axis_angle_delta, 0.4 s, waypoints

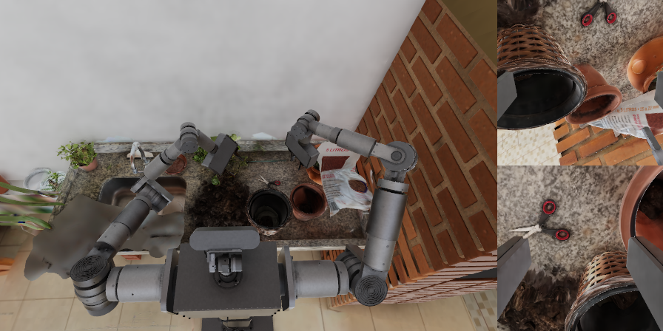R 505 -285 436, 1 1 -100, -85 -52 -1, 49. L 480 -20 452, -1 -56 -83, 82 -48 32, 73. Camera -145 -36 1433, 54 -3 -84, -3 -100 2

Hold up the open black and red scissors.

right position: 0.0 0.0 0.0; gripper: 4.8
left position: 0.0 -0.2 0.1; rotation: -0.03 0.49 0.87 1.3; gripper: 7.3
